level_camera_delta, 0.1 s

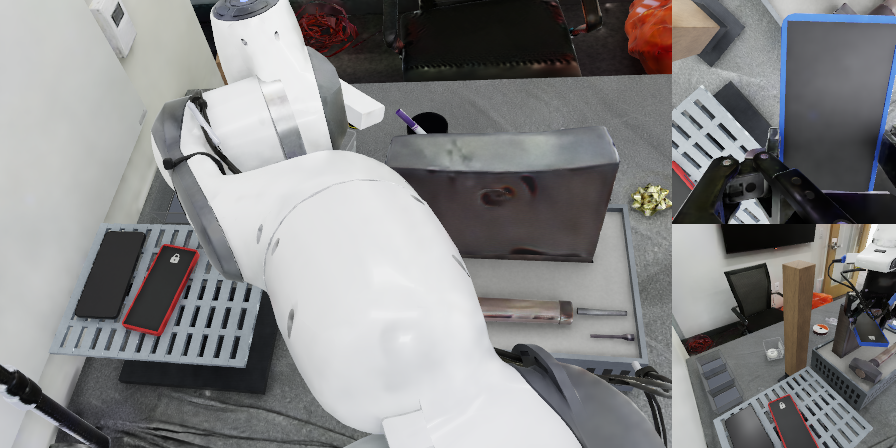R -142 694 504, 0 100 -1, 67 -1 -74, 71. Camera 1066, -13 81 57, 99 16 0

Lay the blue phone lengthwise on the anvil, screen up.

R574470497500538500484
